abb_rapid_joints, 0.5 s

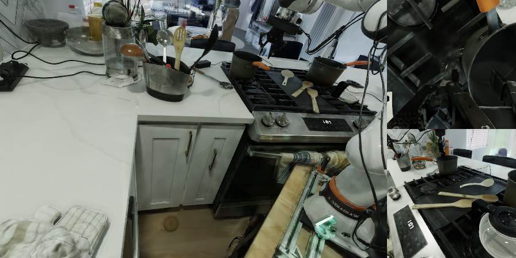R joints -42 22 3 -80 6 107 36, 558 -424 182, 12 3 -99, 97 22 13, 42. Camera 221 625 449, 43 -65 -63, -75 -64 15
MoveAbsJ [-42.3,21.8,3.4,-80.1,5.6,107.5,36.0], vmax, fine, tool0;
g_MoveTo 41.9;

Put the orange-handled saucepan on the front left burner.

MoveAbsJ [-41.9,23.3,2.7,-78.5,4.9,107.6,37.8], vmax, fine, tool0;
g_MoveTo 42.3;
